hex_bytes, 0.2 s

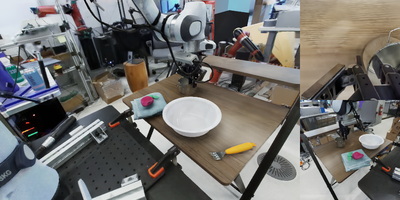R 162 357 658, -3 100 -1, -58 -1 81, 24. Camera 420, -8 53 84, 99 15 0

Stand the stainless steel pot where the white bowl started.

80C7FE809800807804CFD
